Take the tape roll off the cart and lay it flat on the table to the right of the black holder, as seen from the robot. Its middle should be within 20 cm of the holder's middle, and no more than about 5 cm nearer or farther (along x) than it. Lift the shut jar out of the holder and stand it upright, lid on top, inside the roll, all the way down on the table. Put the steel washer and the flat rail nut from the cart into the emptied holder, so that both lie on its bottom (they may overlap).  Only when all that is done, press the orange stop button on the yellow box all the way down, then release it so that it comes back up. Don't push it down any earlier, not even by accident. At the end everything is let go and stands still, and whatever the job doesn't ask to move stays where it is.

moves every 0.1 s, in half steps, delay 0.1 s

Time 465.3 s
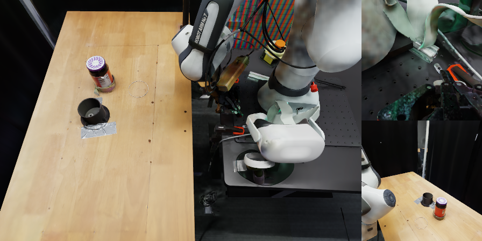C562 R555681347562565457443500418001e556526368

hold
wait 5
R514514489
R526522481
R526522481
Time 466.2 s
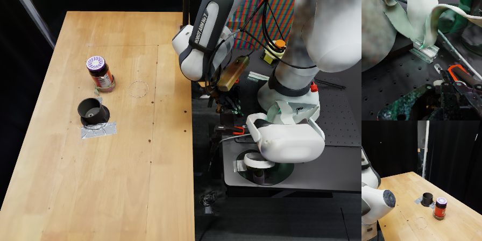C562 R555682347563565456443500418001e555527368

R530526480
R527526483
R523524483
R516518488
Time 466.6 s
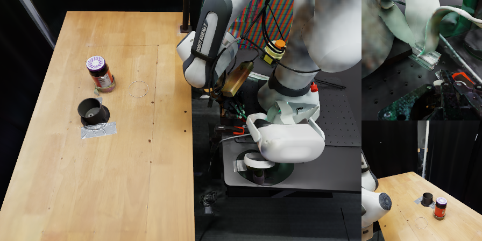C562 R560685344563564456443500418001e552528367

R513518491
R510518493
R510516493
R508518494
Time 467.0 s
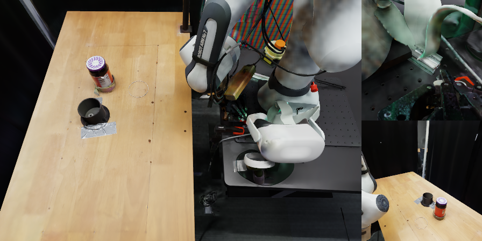C562 R562687343563564456443500418001e550529366

R505518496
R503518498
R503518498
R500516497
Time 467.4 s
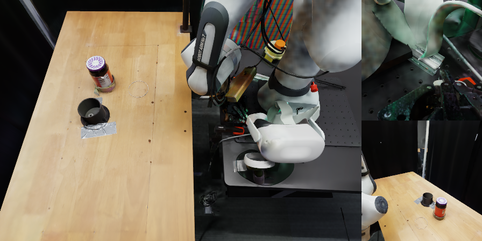C562 R563688342563564456443500418001e548530365

R498512497
R496508495
R495506496
R493506498
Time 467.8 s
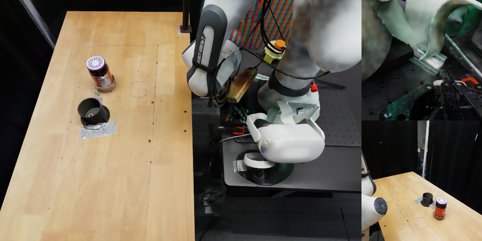C562 R563689342564564456443500418001e547531365

R493506498
R493506498
R493504498
R494504499
R496504501
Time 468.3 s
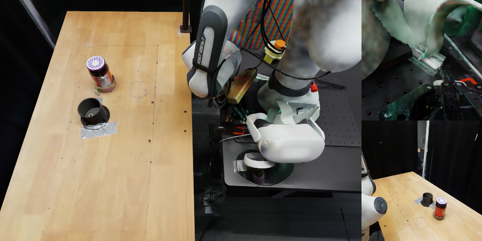C562 R563690342563564457444500417001e547531365

R496504501
R496504501
R492504509
R489504516
R487504522
R483504530
R480504537
R479504543
R478504548
